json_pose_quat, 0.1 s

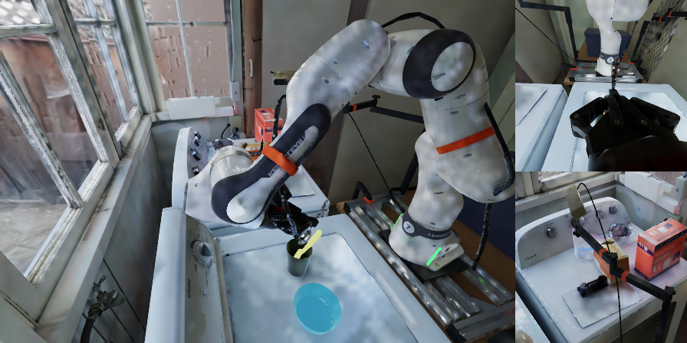R 364 -38 208, -90 3 -43, 2 100 4, 6. Camera 619 348 665, -21 -81 -55, -97 25 0
{"arm": {"position": [0.364, -0.038, 0.208], "rotation": [0.536, 0.002, -0.844, -0.020], "gripper": 0.006}}

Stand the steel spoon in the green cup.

{"arm": {"position": [0.374, -0.041, 0.173], "rotation": [0.547, -0.017, -0.837, -0.010], "gripper": 0.000}}
